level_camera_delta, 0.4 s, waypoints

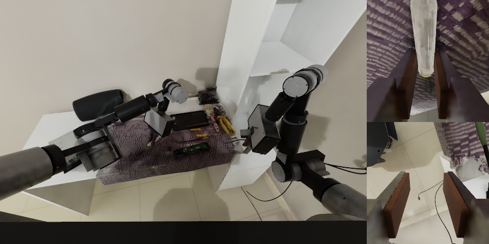R 245 503 308, -10 99 1, 18 0 98, 26. L -155 615 412, -34 88 -35, 72 0 -69, 12. Base. Head 0 49. Camera 634, 0 75 66, 100 0 0

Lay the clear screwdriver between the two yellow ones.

R500500500500500500501 L509483502500485499495 B500500500 E500500
